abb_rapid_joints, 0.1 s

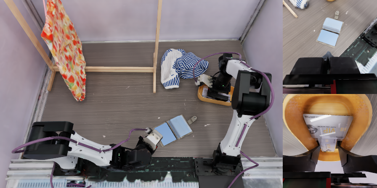R joints -8 116 77 -52 -1 -83, 351 -385 18, 0 2 -100, 96 -26 -1, 67. L joints -92 87 28 21 -41 -27, 89 -30 58, 63 -61 -48, -70 -72 0, 0. Camera -172 0 960, 50 2 -87, 0 -100 -3
T_ROB_R: MoveAbsJ [-8.1,115.5,77.2,-51.5,-0.5,-82.6], vmax, fine, tool0;
T_ROB_R: g_MoveTo 67.5;
T_ROB_L: MoveAbsJ [-91.7,87.0,27.8,20.9,-41.0,-26.8], vmax, fine, tool0;
T_ROB_L: g_MoveTo 0.0;

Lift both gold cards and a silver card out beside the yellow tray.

T_ROB_R: MoveAbsJ [-8.0,116.0,77.1,-52.0,-0.8,-82.5], vmax, fine, tool0;
T_ROB_R: g_MoveTo 65.7;
